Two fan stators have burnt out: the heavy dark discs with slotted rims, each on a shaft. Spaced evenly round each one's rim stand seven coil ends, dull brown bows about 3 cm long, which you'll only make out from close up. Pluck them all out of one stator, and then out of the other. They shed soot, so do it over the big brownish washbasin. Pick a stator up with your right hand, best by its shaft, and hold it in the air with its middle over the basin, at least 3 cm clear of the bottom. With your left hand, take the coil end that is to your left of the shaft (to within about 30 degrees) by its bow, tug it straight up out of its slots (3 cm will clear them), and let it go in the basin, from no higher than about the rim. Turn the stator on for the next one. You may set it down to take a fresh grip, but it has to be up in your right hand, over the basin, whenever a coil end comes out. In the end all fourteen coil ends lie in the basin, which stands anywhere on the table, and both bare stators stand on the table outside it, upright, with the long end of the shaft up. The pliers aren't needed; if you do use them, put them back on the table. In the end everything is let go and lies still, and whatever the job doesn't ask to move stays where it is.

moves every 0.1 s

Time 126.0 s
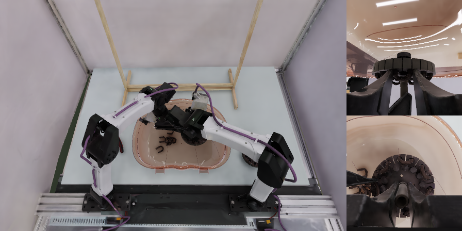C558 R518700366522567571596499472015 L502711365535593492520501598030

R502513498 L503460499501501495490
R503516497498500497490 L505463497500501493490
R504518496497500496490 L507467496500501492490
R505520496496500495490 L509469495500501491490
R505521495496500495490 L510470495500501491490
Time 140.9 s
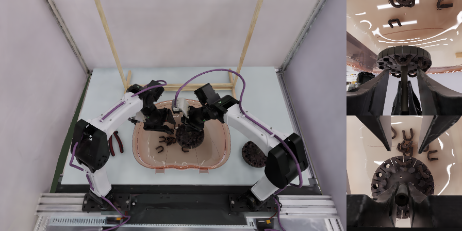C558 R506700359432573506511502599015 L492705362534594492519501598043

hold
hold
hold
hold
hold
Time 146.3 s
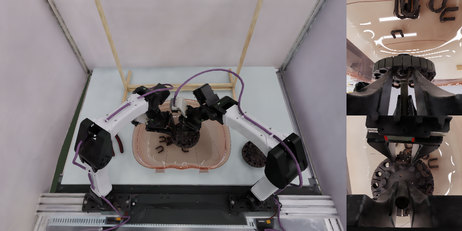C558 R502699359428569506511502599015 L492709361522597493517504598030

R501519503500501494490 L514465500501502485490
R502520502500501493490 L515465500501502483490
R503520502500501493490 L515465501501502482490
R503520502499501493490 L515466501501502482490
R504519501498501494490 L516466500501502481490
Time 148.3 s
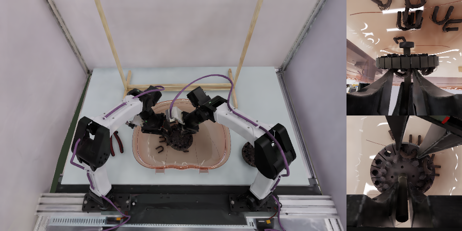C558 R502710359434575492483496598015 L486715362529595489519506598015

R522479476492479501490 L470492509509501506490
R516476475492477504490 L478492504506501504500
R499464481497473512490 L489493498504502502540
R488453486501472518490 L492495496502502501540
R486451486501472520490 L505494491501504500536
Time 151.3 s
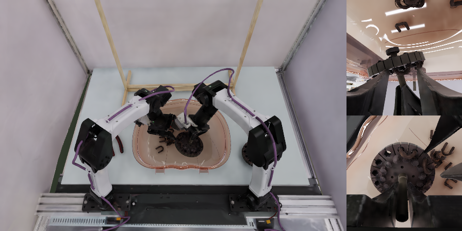C558 R511704349445573458440501580015 L495710358529595490529501596043

R499503499
R499503499
R499503499
R499502499
hold
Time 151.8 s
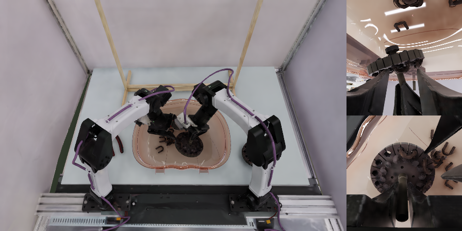C558 R511704350446573458440502580015 L496710358529595490529501596043

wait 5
R500505507504497495490 L489494508500499499500
R500511515509494490490 L480488516500497497500
R501517524513492484490 L472482523500496495500
R504520530518490480490 L468477527500496493500
R508515525517491482490 L478479517500499494500
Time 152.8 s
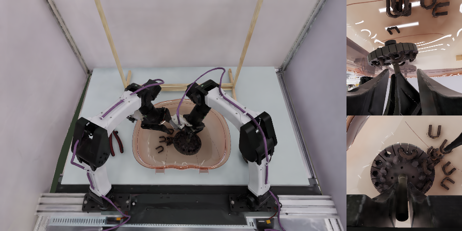C558 R508709354453578459436503577015 L487707366533594493522500598043

R513514525518492481490 L483481511499500494500
R515512524518492481490 L486483507499501495500
R514511525519492481490 L485483509499500495500
R513509522517492483490 L486486509499500496500
R514510520515494486490 L491492504499501497500
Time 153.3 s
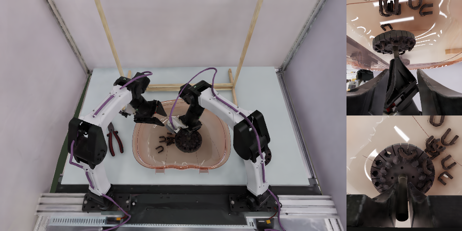C558 R508714357464586463432504574015 L482701371538592495519498598043

R514510520514495488490 L497496499498502498500
R514508519513496489490 L500499497498503499500
R514510518512496489490 L500499498498502499500
R515513516511496489490
R516514515511496489490
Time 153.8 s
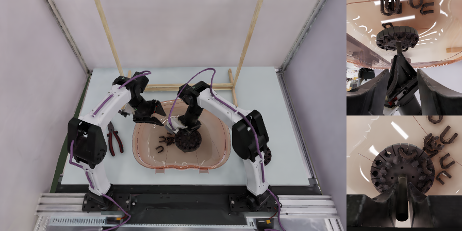C558 R507715359465587465432502573015 L481701370539592493520498598043

R516515514511496489490
R517517513511496489490
R518518512510496489490
R518515511510496488490
R518512511510496488490
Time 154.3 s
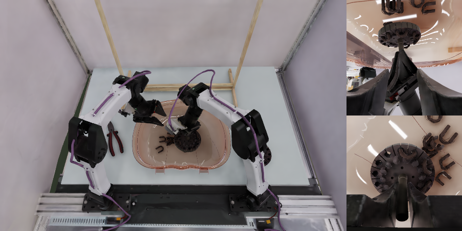C558 R507717359465587465432501573015 L481701370540591492521500598043

R518512512510496489490
R518512511510496488490
R518512511510496488490
R518512511510496488490
R518511512510496489490
R518511512510496489490
R518510511509497488490
R518510511509498488490
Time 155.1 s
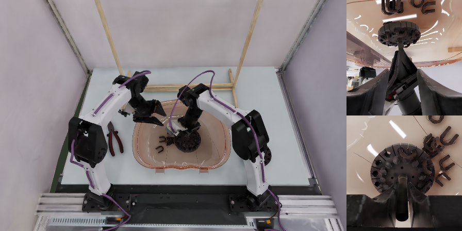C558 R507718359465588466430500571015 L481701370540591492521499598043

R518509512508499488490
R518509512507500489490
R518508512506500490490
R517508511505500490490
R515507510505500491490
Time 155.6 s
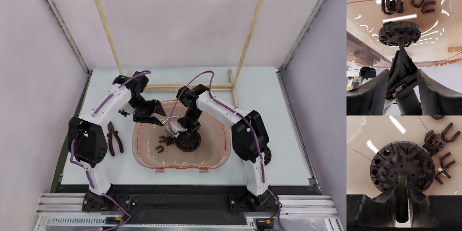C558 R508718359468589469429499570015 L481701370540591492521499598043

R513507508504500492490
R511506507503500493490
R510506506502500494490
R509506505502501494490
R508506504502501495490
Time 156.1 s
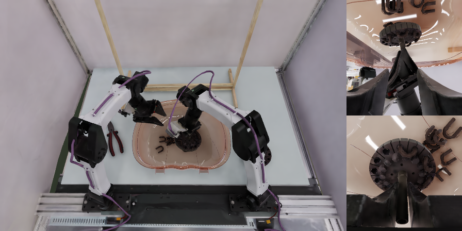C558 R509719361471591471429499570015 L481701370540591492521499598043

R507505504501501495490
R506505502500501496490
R505505501500501497490
R504504501499501497490
R504504500
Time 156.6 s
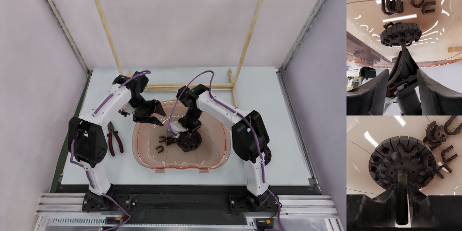C558 R510719361472592472428499570015 L481701370540591492521499598043

R504504500
R503504500
R503504499
R502504499
R502504499
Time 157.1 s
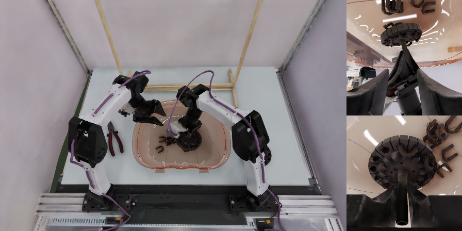C558 R510719362473592473428499570015 L481701370540591492521499598043

R502503499
R502503498
R502503498
R501503498
R501503498
R501503498
R501503498
R498503495502501496490 L494498501
R495504493507501492490 L489495502
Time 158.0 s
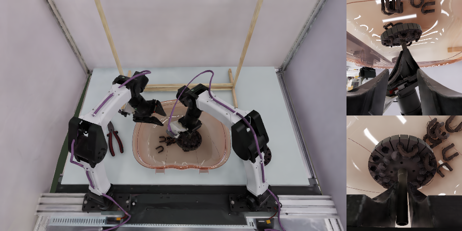C558 R510719362475593474428500570015 L481701370540591492521499598043

R492504491511500488490 L483493502
R491505489513500486490 L481491501
R489504487514500487490 L480491498
R489504487513501489490 L482491496499503500500
R491503489509501493490 L487493495499503500500
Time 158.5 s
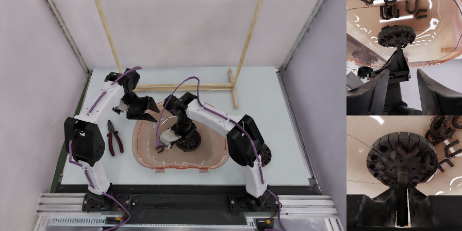C558 R509720361495600492427502569015 L474698373540591494518498598043

R492503490504502498490 L492495493499503500500
R493502491 L497496492499503500500
R492502490497501504490 L499496493499503500500
R492502490497500505490 L499496493
R492501490497500505535 L500496494
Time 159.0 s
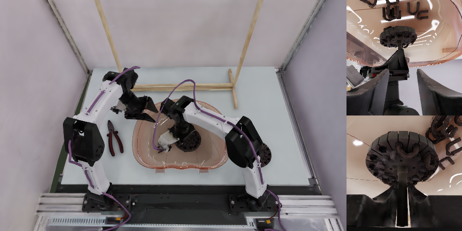C558 R509720361499600497428502570016 L473698373540592493520499598043

R492501490497500505535 L500497495
R492500491496500505532 L500497496
R486494496498499508500 L500498498
R486492497499499508500 L501498499
R487492498499499507500 L501498499
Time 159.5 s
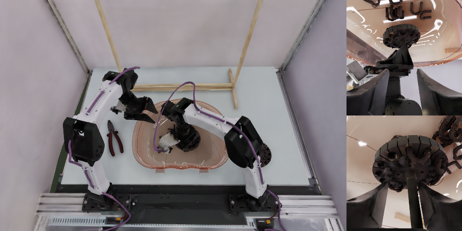C558 R510723358499600493429504570049 L473698372539592491521500598043

R490492499500499505500 L501498500
R492491501502507507500 L501498500
R492491503503514510500
R494491504504522512500
R497492504504526513500
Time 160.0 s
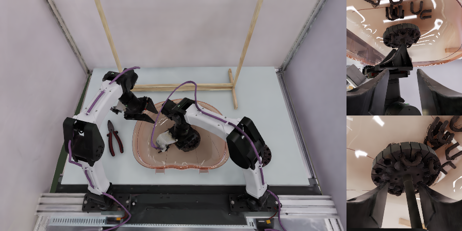C558 R506722357490599494437498578049 L473698372539591491521500598043

R500495504503528513500
R500497506503529513500
R500498509503530513500
R500498510503531513500
R501497510503531513500
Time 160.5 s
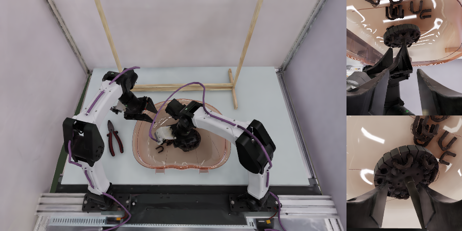C558 R505721357475597502465489593049 L473697372540591492521500598043

R502497510503532513500
R502497510503532513500
R501497511503532513500
R501497512503532513500
R503497513504532513500
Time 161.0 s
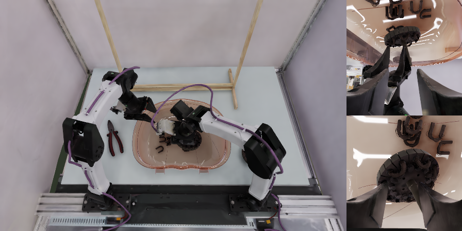C558 R504721357464593512499486599049 L473697371540591492521499598043

R504497514504533512500
R505497515505533512500
R504496517505533512500
R503495518506533513500
R502493519507534513500
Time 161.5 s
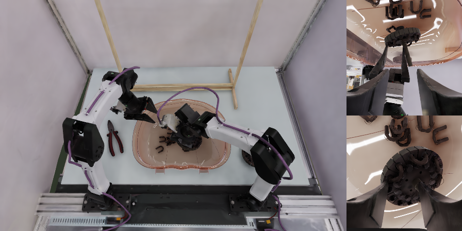C558 R505721358460588525533489594049 L473697371540591492521499598043

R502493520507534513500
R502492519508534513500
R503493519508534513500
R504494518508534513500
R503493518508534513500
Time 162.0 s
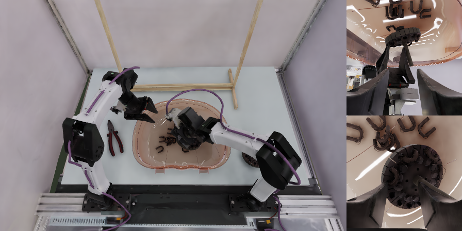C558 R505721359460583540564494577049 L473697372540591492521499598043

R503493519509534513500
R503492520509534513500
R503492519509527510500
R503492517508519506500
R503492515508512504500
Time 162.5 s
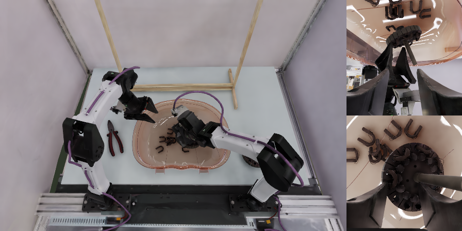C558 R505721361465578552583500556049 L473697372540591492521499598043

R503493513507508502500
R503493511507506501500
R503494510507505501500
R503494509506504501500
R502496506504503501500
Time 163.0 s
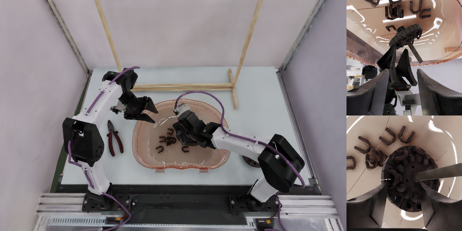C558 R505719364467575557586498552049 L473697372540591492521499598043

R501498503
hold
hold
hold
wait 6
R505489499495500502500
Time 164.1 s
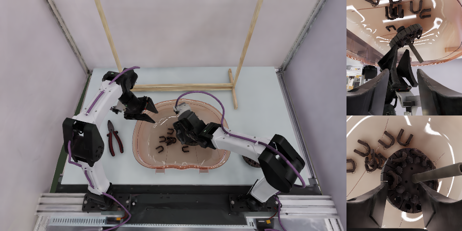C558 R505719364467574559586498551049 L473697372540591492521499598043

R510477498491501505500
R514473501485502508500
R515470507482503512500
R513480510479502513500
R512494507477501513500
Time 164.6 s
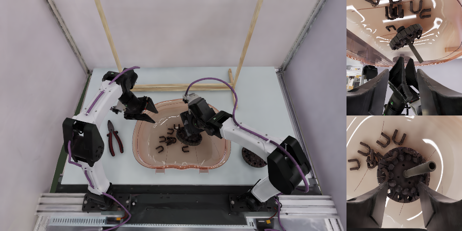C558 R512711368462578550588514545049 L473697372540591492521499598043

R510503505475500514500
R507508506474499514500
R505511507473499514500
R502510507473499515500
R494511505480498512500
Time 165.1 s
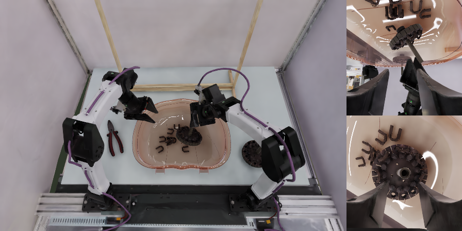C558 R517713373453582531586537534049 L473697372540591492521499598043

R489513502486498509500
R486514500491497506500
R486512502494498505500
R486511504496498504500
R485510506497498504500
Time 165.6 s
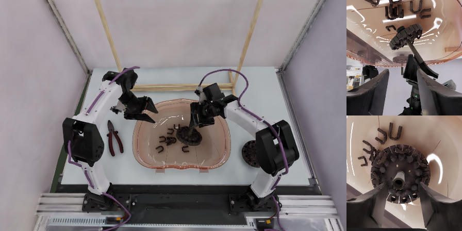C558 R516717373450583524585543530049 L473697372540591492521499598043

R485510505498498503500
R485510505498498503500
R485510505498498503500
R488509505498498503500
R490507505498498503500
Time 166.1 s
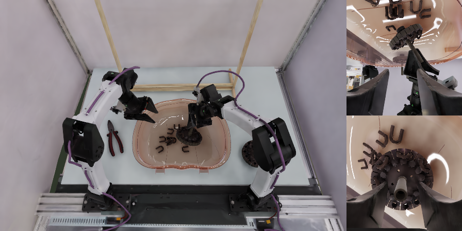C558 R514720374449583524585544530049 L473697372540591492521499598043

R491505504498498502500
R492504503499498502500
R492504503498498502500
R492504503498498502500
R492503503498498502500
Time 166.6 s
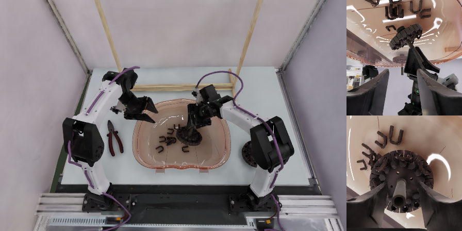C558 R513722374449583522584544530049 L473697372540591492521499598043

R494499503
R496495502
R498495501
R499497500
hold
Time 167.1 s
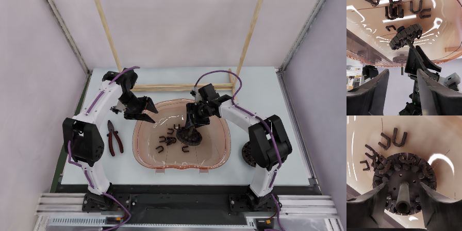C558 R511721375447582521583546531049 L473697372540591492521499598043

hold
R501499500501500500460
R501499500501501500460
R501499500501501500462
R500499500500500501485
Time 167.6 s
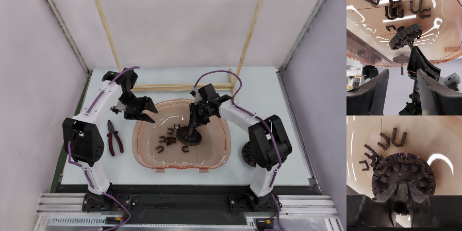C558 R512721375447582521583545531015 L473697372540591492521499598043

R500499499500500501485
R500499499500500501485
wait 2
R498497496506500497490
R495495492511500493490
R493493489517500490490
R492493488520500487490
R492494488520501487490
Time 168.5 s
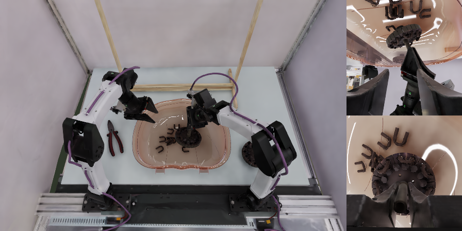C558 R510720372455583533587532538015 L473697372540591492521499598043

R492495488519501487490
R493496489519502487490
R493497489520502488490
R494498489520502488490
R494498489520502488490
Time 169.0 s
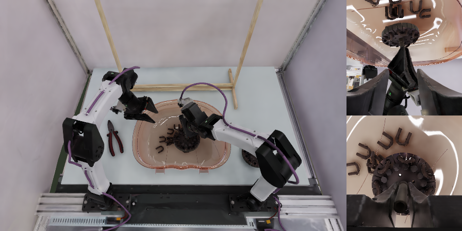C558 R506719366467579552589508544015 L473697372540591492521499598043

R492487498518503494490
R491476508516503500490
R489465516514503507490
R485453522516503511490
R492453519513510509490
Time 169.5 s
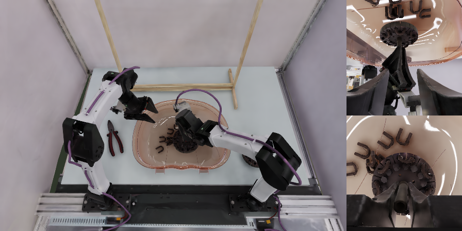C558 R505719365471576558590500544015 L473697372540591492521499598043

R500453516511517507490
R507451514510523506490
R512449513509527504490
R515447515510529504490 L512504497
R516445519511531503490 L525507493
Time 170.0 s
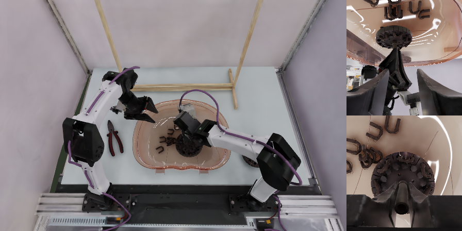C558 R510719360486582556596498527015 L474697372540591492521499598043

R515442524515533503490 L536511491
R513440529517533503490 L541513488
R507444531519526504490 L528510494
R508450529518524503490 L523509497500497500500
R511454525517523500490 L520509498500497500500
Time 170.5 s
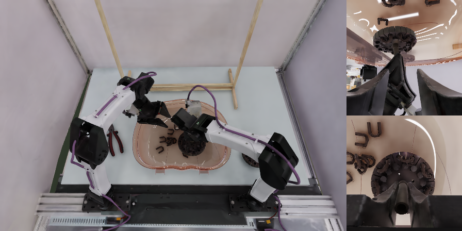C558 R514713360501583556600498501015 L487700368540591491523499597043

R513456523516522499490 L521511497
R510457524516518498490 L516510496
R510456524517516499490 L514510497
R510456525518514498490 L511511499
R510457525518514498490 L511512498499498502500
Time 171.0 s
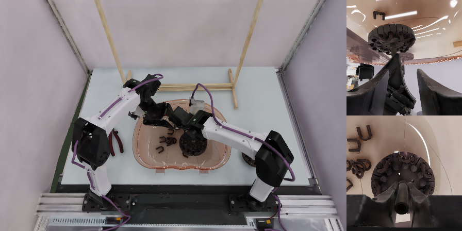C558 R516712360511584554599497486015 L493701366541591492522498598043

R510457525518513497490 L510513498499498503500
R510458525517512497490 L509514497499499503500
R510459524517511496490 L508514498499499503500
R511459524517510496490 L507515499499499503500
R511460523517510496490 L506515499498499503500
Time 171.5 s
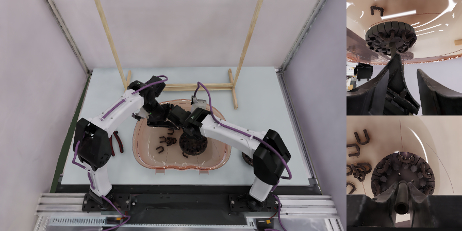C558 R516710360515584553597497477015 L497701365542591493522497598043

R511460523518508496490 L503515500498499503500
R511461523518507495490 L501515501498499503500
R510462524518505495490 L499515501498499503500
R509462524518505495490 L499514501498499503500
R509462524517504495490 L499515500498500503500
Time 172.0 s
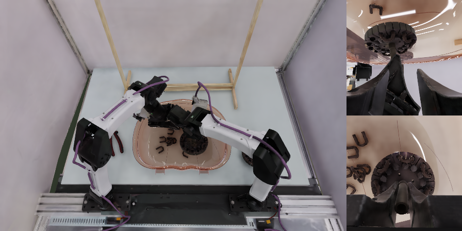C558 R517709360517583553597496475015 L498701365542591493521498598043

R509463523517504495490 L499514500498500503500
R509469522516504496490 L499513500498500503500
R510477518514504495490 L499509500
R511484513511503495490 L500503500
R511487510509503495490
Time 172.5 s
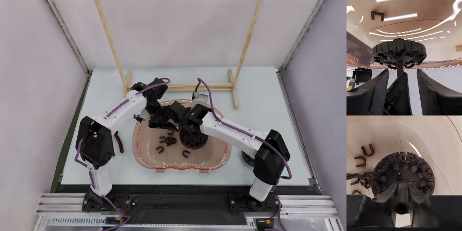C558 R517703364519578559596497473015 L497705365539592491521500598043

R508489509508502497490
R507490507506502498490
R505491506505501499490
R503492504504501499490
R502493503503500500490
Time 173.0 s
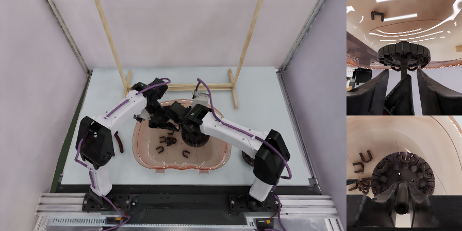C558 R518702365522575562596495471015 L497705365539592491521500598043

R501494502
R500495501
R500496501
hold
hold
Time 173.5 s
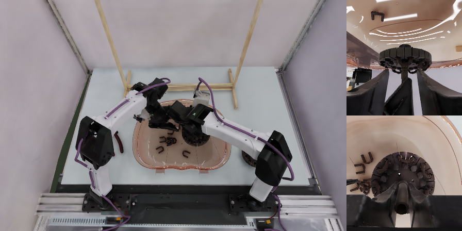C558 R519700366522574564596497471015 L497705365539592491521500598043

R499502501
R499502501
R499502501
R499502501
R499502501
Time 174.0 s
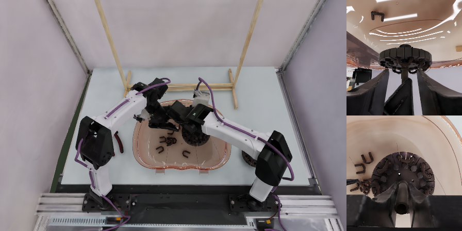C558 R519700366522574564596497472015 L497705365539592491521500598043

R499502501
R500502500
R500502500
R500502500
R500502500 L507504499
R500502500 L512507499
R500502500 L515511498
R500502500 L514513499
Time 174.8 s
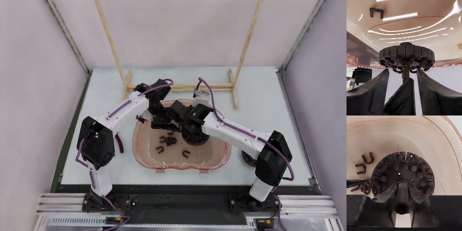C558 R518700366521574564596497472015 L501705364540591492522499598043

R500502500 L510514500
R500502500 L506513501
L503514501
R500502500 L501517500
L500519499
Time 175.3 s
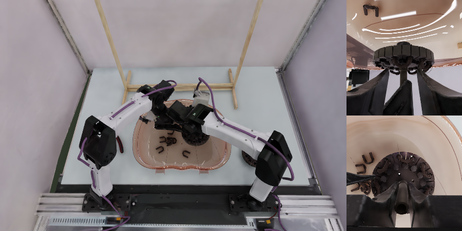C558 R518700366521574564596497472015 L504707365541591493521498598043

R500502499 L499520498498500502500
R500502500 L499517498498500502500
L498514499
L498512498
R499502499 L497511498
